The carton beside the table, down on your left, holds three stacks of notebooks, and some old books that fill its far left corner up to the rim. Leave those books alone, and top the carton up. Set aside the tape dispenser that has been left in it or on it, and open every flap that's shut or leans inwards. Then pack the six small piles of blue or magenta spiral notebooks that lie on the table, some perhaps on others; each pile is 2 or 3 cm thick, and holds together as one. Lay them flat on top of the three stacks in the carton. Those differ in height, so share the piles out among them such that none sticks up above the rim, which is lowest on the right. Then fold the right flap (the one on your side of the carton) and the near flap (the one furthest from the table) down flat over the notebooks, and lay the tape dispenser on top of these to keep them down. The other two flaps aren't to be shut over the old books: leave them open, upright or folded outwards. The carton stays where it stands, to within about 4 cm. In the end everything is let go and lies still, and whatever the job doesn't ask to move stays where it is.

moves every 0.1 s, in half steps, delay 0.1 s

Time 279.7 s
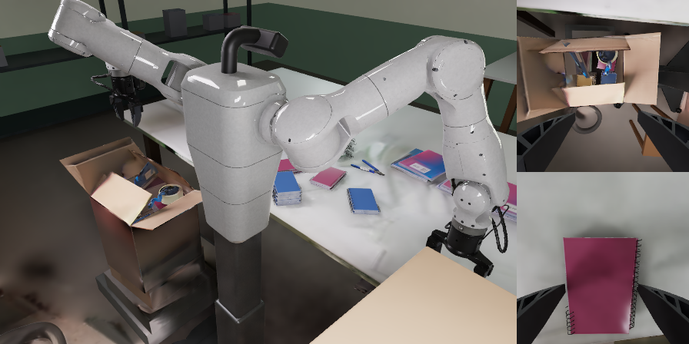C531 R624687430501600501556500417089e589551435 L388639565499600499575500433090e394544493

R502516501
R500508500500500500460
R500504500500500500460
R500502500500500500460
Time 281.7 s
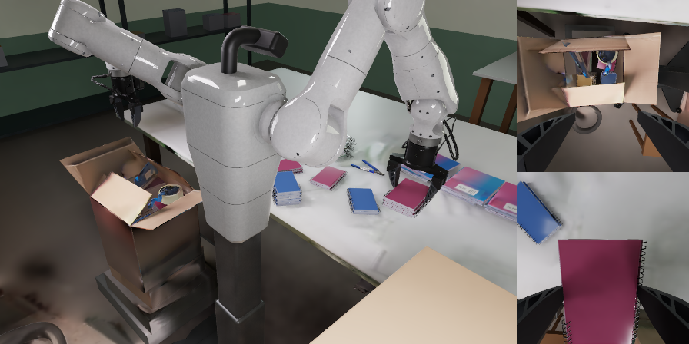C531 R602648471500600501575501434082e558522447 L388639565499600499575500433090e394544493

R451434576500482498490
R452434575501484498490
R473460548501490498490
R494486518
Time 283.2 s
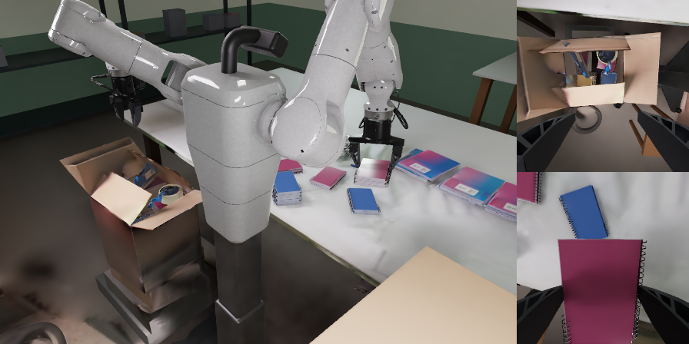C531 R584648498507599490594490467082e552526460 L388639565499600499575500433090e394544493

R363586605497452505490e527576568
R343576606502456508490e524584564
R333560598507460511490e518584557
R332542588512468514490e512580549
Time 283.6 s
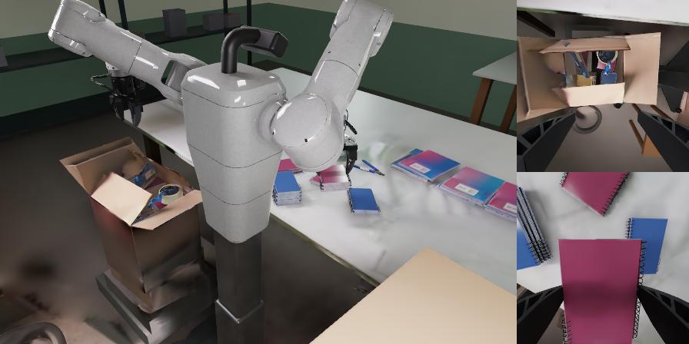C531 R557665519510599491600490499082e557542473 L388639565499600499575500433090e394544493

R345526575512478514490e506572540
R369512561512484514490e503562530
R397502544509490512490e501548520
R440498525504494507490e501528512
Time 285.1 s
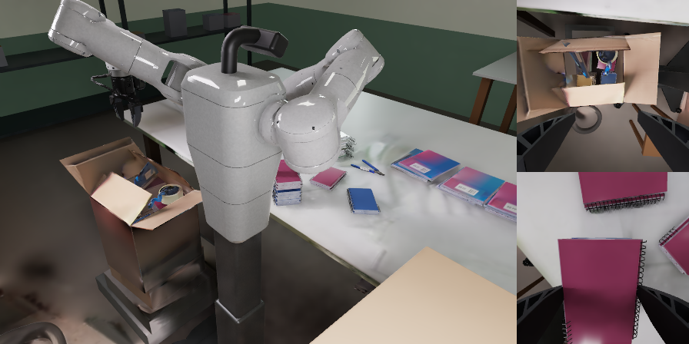C531 R524673535500600501599500516082e558561483 L388639565499600499575500433090e394544493

R500512500e514518499
R500504500500502502514
R502500500500502502509
R502500500500500502508
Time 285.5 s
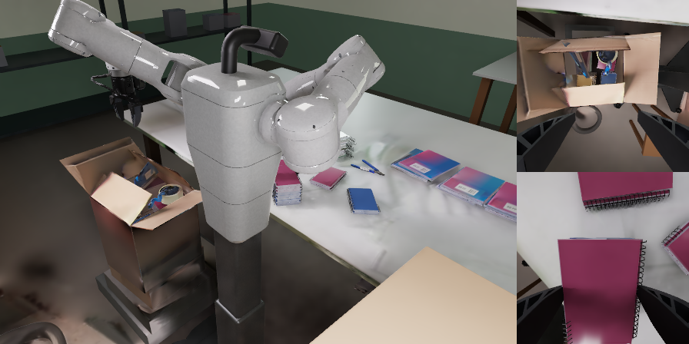C531 R523675535500600501599500516082e559564483 L388639565499600499575500433090e394544493

hold
hold
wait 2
R503470497502502500500
R505438497
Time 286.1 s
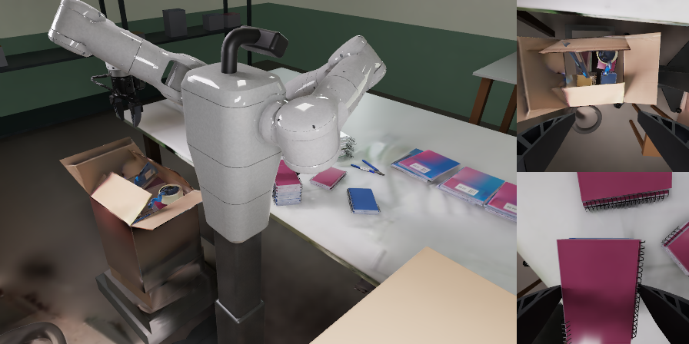C531 R524675535499600501599500516089e561563482 L388639565499600499575500433090e394544493

R536424487506502499500
R561430473510506498500
R577436463512508499500
R580438456512508499500
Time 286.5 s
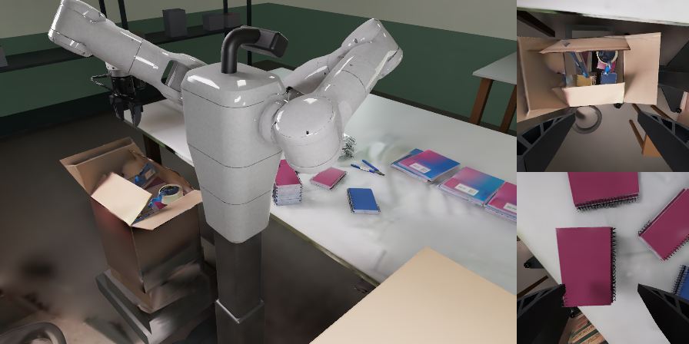C531 R532661531500600506599499513089e567553473 L388639565499600499575500433090e394544493

R582440455512510499500
R582442455512510499500
R582442455514510499500e534454395
R582440455514508499500e525458391
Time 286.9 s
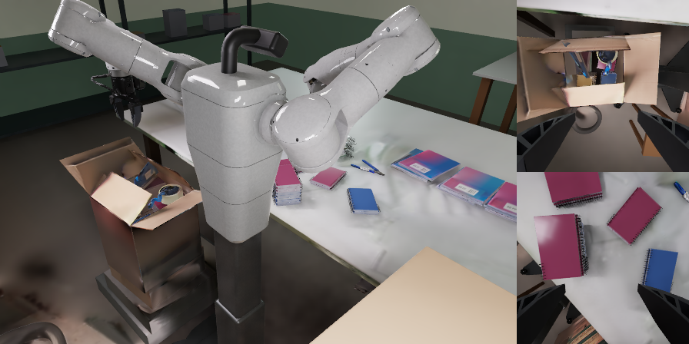C531 R548649522501599514600498507089e577544454 L388639565499600499575500433090e394544493

R584440455512508499500
R584440455512510499500
R582440455512510499500
R580440456513510501500
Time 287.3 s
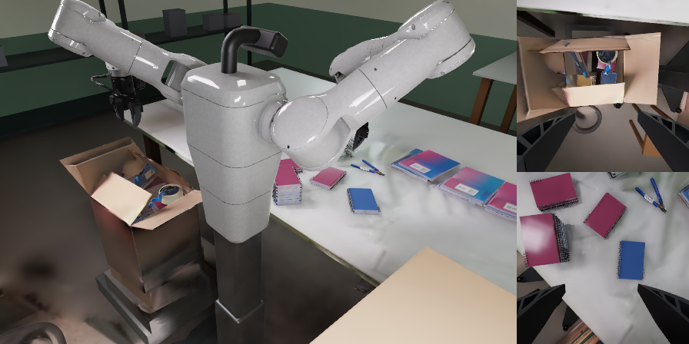C531 R562639514503598522600497502089e582539434 L388639565499600499575500433090e394544493

R582442457515510501500e496498390
R582442457514510499500e487498396
R583440453512512497500
R582440455515512501500
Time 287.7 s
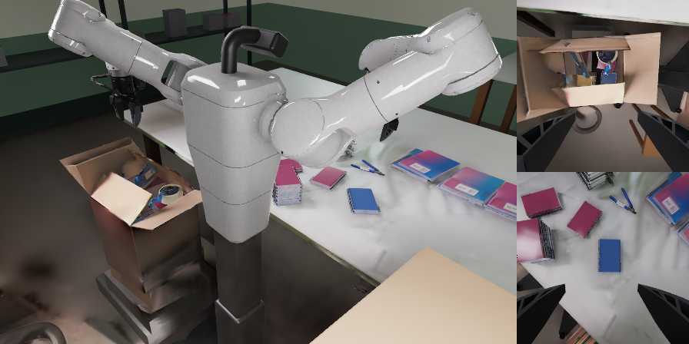C531 R579627505505595530600496496089e583539412 L388639565499600499575500433090e394544493

R582440457515510501500
R582440457515510501500e472508429
R584438457514510499500e461488442
R588440454512512497500
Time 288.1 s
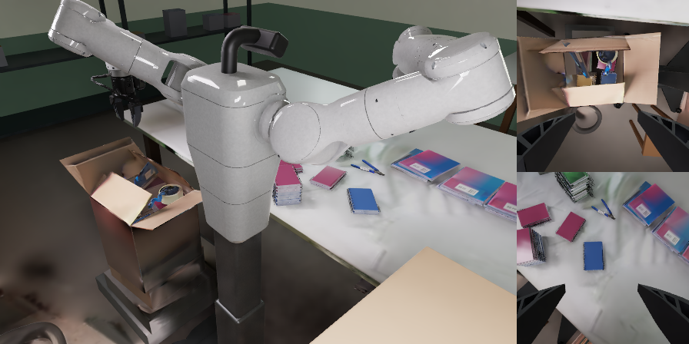C531 R596613494507592539599497489089e580545394 L388639565499600499575500433090e394544493

R586442454512512499500
R584440455514510499500
R584440455514510499500
R584440455512512499500e475486481
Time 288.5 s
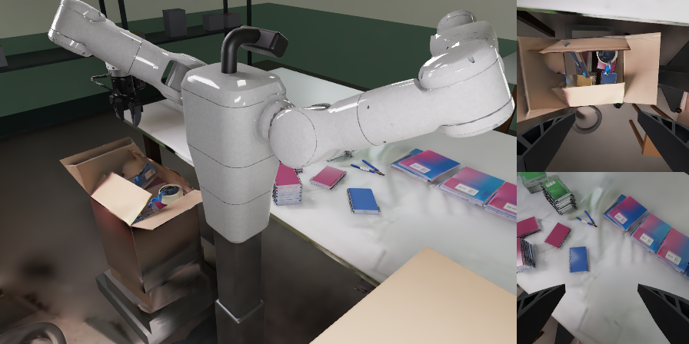C531 R613601485510588546598498483089e575545385 L388639565499600499575500433090e394544493

R586440454512512499500e471470493
R589438450512510497500
R587440450512510497500
R585440452512512497500e483466516
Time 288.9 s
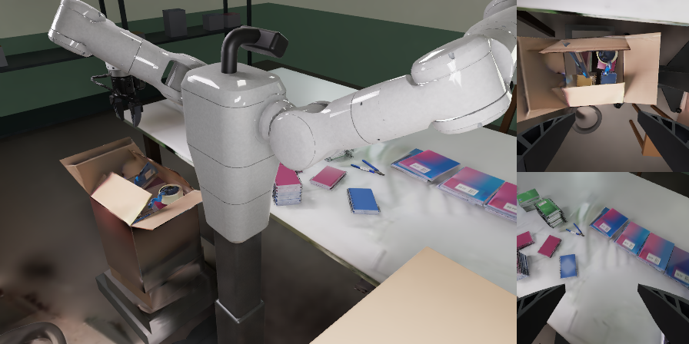C531 R629589476513583554597500477089e571542383 L388639565499600499575500433090e394544493

R551464473508508498500e485468516
R523488484
hold
hold
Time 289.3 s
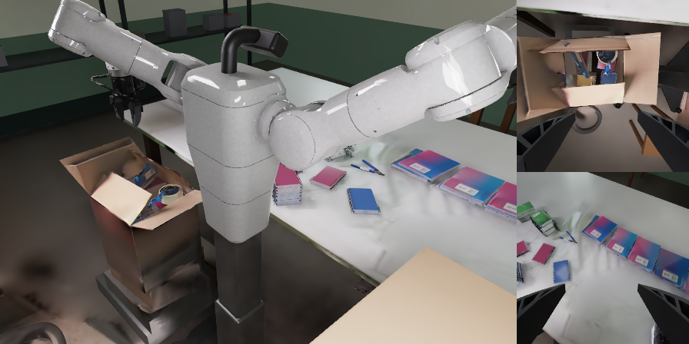C531 R638584472516581557596501473089e569539384 L388639565499600499575500433090e394544493

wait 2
L503510503500502500500e499502504
L511534510501504496500e494508516
L523568519503508489500e489518530
L533594525507508486500e485526541
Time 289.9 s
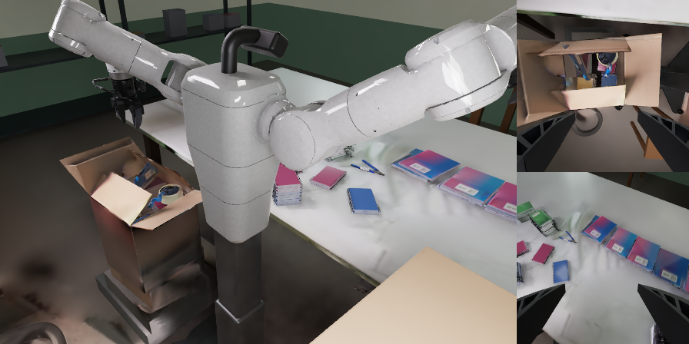C531 R638584472516581557596500472089e569539385 L389643567501600500573500432090e393545495

L543614526509506486500e484532551
L551622525510504483500e485538557
L553624522511500485500e488540561
L547616517510494489500e492540560
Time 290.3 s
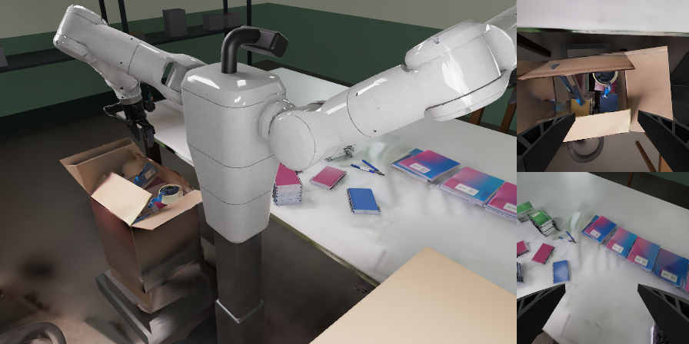C531 R638584472516581557596500472089e569539385 L397666574511599509571499429090e390552505

L542606510510492491500e495538557
L530588505509490494500e497534548
L518566500505492497500e501526537
L512540499501496498500e502518524
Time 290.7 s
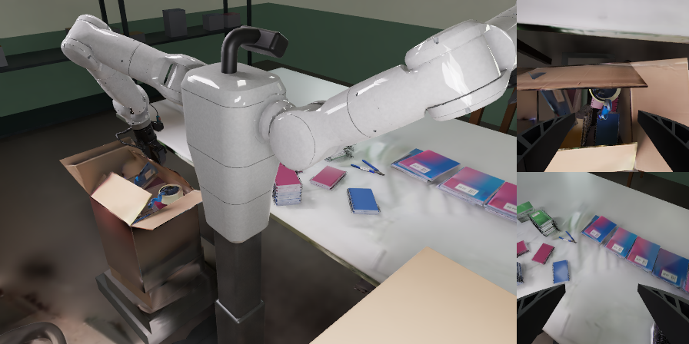C531 R638584472516581557596500472089e569539385 L404685577516597518575501434090e389558514

L505516497e500508510
L502504501
hold
hold
